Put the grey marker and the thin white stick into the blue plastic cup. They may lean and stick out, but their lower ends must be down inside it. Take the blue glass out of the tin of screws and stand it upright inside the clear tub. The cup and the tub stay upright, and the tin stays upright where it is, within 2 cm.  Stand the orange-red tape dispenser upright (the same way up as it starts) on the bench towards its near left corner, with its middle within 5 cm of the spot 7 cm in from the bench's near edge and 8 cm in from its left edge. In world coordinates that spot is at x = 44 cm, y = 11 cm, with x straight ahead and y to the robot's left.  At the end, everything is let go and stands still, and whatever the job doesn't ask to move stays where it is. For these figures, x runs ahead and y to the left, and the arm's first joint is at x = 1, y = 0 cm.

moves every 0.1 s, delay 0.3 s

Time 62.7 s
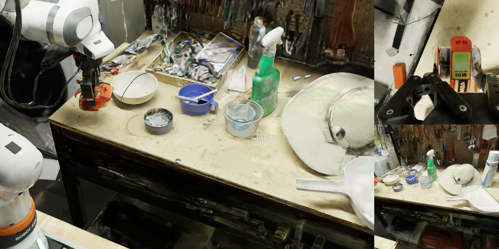C540 R431717538501600498506502600056e398588444

R488521515
R495526512
R497527510
R497522509
R498518507
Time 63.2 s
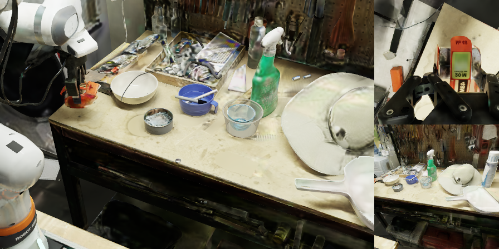C540 R422720543501600499506501600056e399588447

R498514507
R499511506
R499511506
R500510505
R500509505
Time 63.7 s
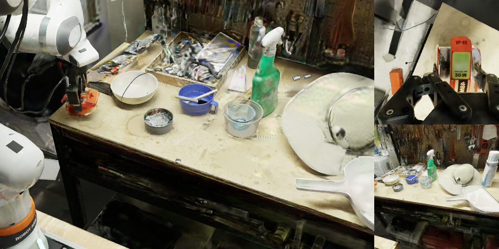C540 R421727544500600498506502600056e403589453

R500509504
R500506504
R501504504
R501502504
R501501504
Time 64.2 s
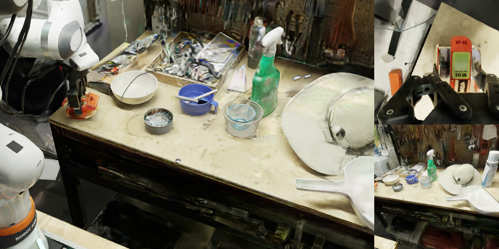C540 R421730544500600498506502600056e404590455

R501501504
R501501504
R501501503
hold
hold
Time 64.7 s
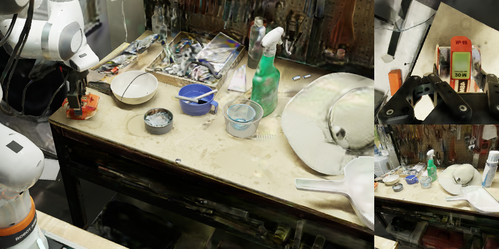C540 R421731545500600499506501600056e405590456

hold
hold
hold
R500499500500500500532
R500499500500500500532
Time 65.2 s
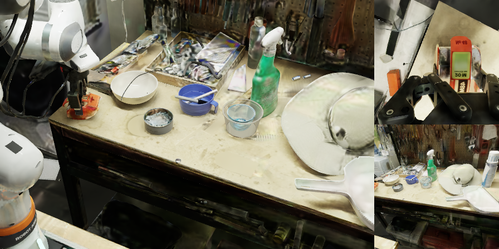C540 R421731545500600499506501600056e405590456

R500483500500500500532
R500467500500500500524
R500448499500500500514
R499433497500500501505
R497430495
